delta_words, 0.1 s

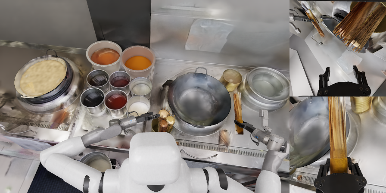R 617 1044 482, -21 62 75, 96 28 3, 47. L 66 953 487, 85 29 44, -50 69 53, 64. Camera 1293, 1 84 54, 100 -1 0

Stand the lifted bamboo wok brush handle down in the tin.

R left 25 up 22 away 5 tipaway 3 ccw 3 tipleft 2 close 44 L right 7 up 11 away 8 tipnear 6 ccw 2 tipright 3 open 1
